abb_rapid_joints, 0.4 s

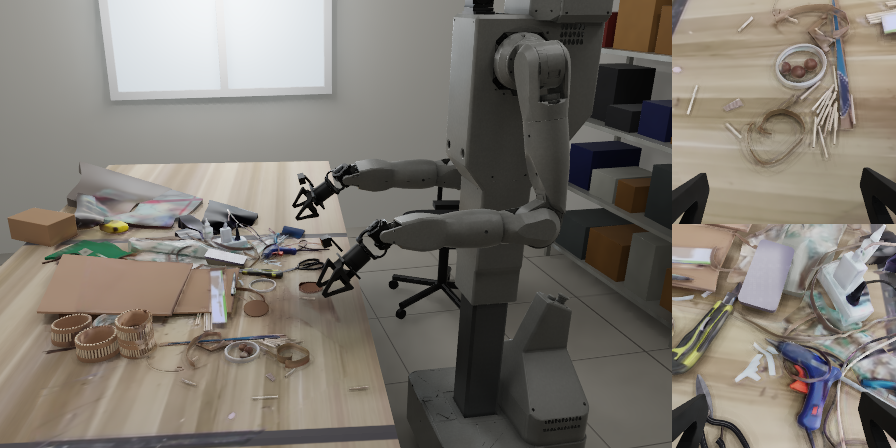R joints 7 -8 -1 98 0 -39 0, 593 -294 188, 80 -9 -60, 0 -99 14, 89. L joints -6 9 0 -96 -1 41 0, 593 305 176, 77 11 -63, 0 -98 -18, 89. Torso joints -135. Base. Camera 812 1753 890, -16 -93 -34, -99 17 0
T_ROB_R: MoveAbsJ [6.5,-8.3,-0.9,98.2,-0.2,-39.0,-0.2], vmax, fine, tool0;
T_ROB_R: g_MoveTo 89.3;
T_ROB_L: MoveAbsJ [-5.9,9.3,0.5,-96.5,-1.0,40.5,-0.4], vmax, fine, tool0;
T_ROB_L: g_MoveTo 88.9;
Set_torso [-135.0];
Set_base [0.0,0.0,0.0];

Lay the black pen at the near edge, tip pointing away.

Set_base [19.6,0.8,0.4];
